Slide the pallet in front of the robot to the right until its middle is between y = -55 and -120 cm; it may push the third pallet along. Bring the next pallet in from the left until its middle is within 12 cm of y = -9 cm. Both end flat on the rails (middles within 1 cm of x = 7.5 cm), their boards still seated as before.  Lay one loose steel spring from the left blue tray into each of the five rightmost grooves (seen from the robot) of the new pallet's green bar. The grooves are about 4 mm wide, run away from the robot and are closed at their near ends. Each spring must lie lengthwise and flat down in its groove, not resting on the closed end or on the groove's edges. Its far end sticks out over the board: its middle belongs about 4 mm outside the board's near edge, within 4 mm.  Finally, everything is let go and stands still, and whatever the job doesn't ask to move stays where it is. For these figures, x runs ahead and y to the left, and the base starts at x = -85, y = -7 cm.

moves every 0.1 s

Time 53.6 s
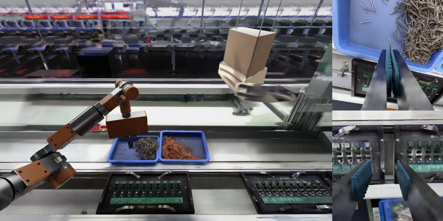C532 R670627336500596527600500500033e652621281 L462628378499600500597501524001e415590329 E500532

L527476475500510499500
L526476476500511499500
L526476476500510500500
L526475476500510500500
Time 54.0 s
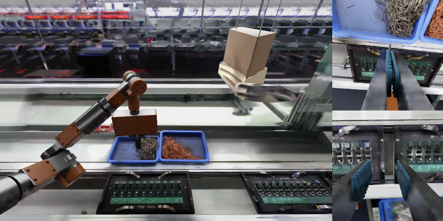C532 R670627336500596527600500500033e652621281 L473618367499600500600501508001e423588329 E500532

L526475476500511500500
L515486487501506500500e518500497
L504497497e509505497
hold
